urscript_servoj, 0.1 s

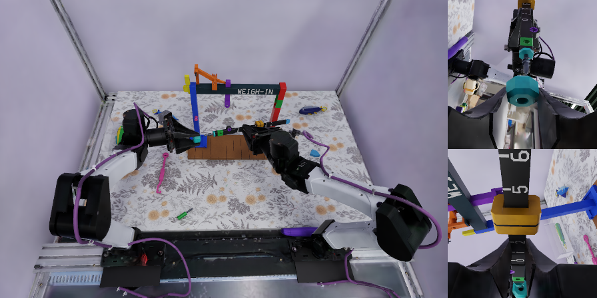R joints 40 71 39 17 23 101, 334 -68 244, 93 28 -22, -24 2 -97, 16. L joints -7 82 44 22 68 -91, 290 101 254, 24 -97 -10, 29 -2 96, 32. Camera -199 42 899, 57 -4 -82, -3 -100 2
servoj([0.6990, 1.2306, 0.6788, 0.2954, 0.3972, 1.7606]) # right
rq_move(209) # right
servoj([-0.1151, 1.4322, 0.7604, 0.3856, 1.1931, -1.5891]) # left
rq_move(162) # left

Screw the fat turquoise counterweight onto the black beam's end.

rq_move(255) # right
servoj([-0.1160, 1.4205, 0.7596, 0.4182, 1.1806, -1.5814]) # left
rq_move(255) # left
